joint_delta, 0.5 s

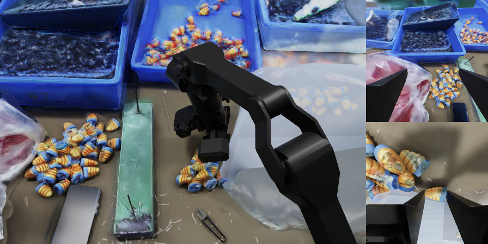R joints 29 145 126 -82 16 -53, 409 -137 22, -3 -33 -94, 99 -11 0, 32. L joints -1 70 74 -44 1 1, 352 301 291, 77 -2 -64, -4 -100 -1, 86. Camera -7 -40 632, 61 0 -79, -1 -100 0

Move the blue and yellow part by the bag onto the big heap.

R511441544455465533494
